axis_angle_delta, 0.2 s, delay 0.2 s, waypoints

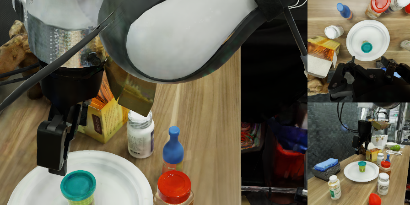R 574 129 127, 16 1 -99, -13 99 -1, 83. Camera 354 453 529, 23 -72 -65, -95 -30 0

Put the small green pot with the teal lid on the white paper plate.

position: -0.6 0.3 0.2; rotation: 0.64 0.32 0.70 1.1; gripper: 8.3
